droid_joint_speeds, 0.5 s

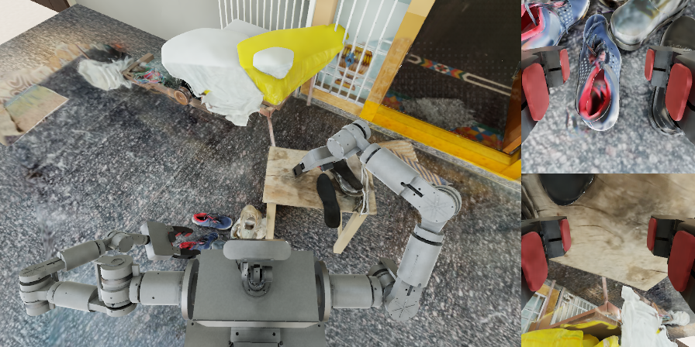R joints 46 80 139 67 138 -68 17, 516 -221 565, 31 14 -94, -36 93 2, 106. L joints 44 12 0 -113 -91 26 43, 320 344 123, 22 -53 -82, -92 -39 0, 106. Camera -144 1 1586, 53 -1 -85, 1 -100 2

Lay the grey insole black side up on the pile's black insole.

[0.07, -0.02, 0.04, -0.03, 0.02, -0.11, -0.01, 0.00, 0.00, 0.00, 0.00, 0.00, 0.00, 0.00, 0.00, 0.00]
